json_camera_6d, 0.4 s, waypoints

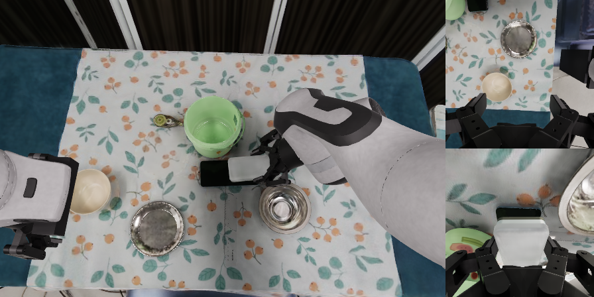R 90 46 806, -59 33 74, 9 93 -35, 60. L -263 102 510, 0 34 94, -4 94 -34, 85. Camera 834, 1 -36 -93
{"right": {"position": [0.090, 0.046, 0.806], "rotation": [0.805, 0.143, 0.576, 0.085, 0.933, -0.351], "gripper": 0.060}, "left": {"position": [-0.263, 0.102, 0.510], "rotation": [0.999, 0.040, -0.012, -0.042, 0.941, -0.337], "gripper": 0.085}}

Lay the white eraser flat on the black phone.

{"right": {"position": [0.059, 0.051, 0.829], "rotation": [0.807, 0.177, 0.564, 0.047, 0.932, -0.360], "gripper": 0.020}, "left": {"position": [-0.263, 0.102, 0.510], "rotation": [0.999, 0.040, -0.012, -0.042, 0.941, -0.337], "gripper": 0.085}}
